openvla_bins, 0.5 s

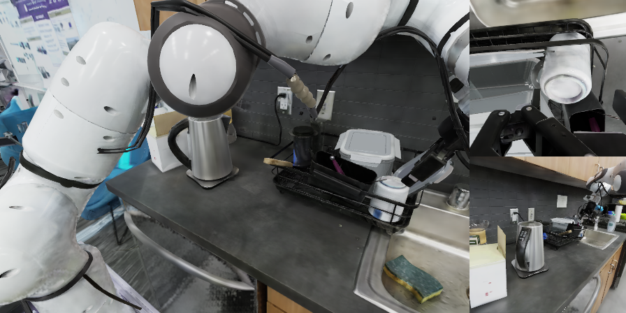R 395 40 542, -16 64 75, -75 42 -52, 77. Camera 500, -6 -88 -47

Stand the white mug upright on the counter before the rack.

127 125 131 129 125 127 222
